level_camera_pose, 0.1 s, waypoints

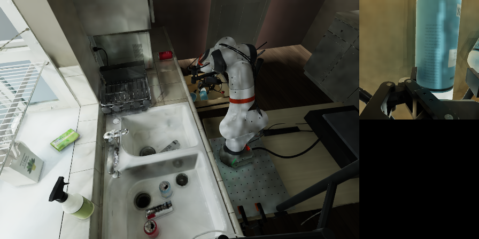R 199 1028 1096, -21 96 -17, -97 -23 -10, 69. Camera 900, 0 78 62, 100 0 0
R550757524479596483403477490069

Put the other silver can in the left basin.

R545737527481596481403479490069
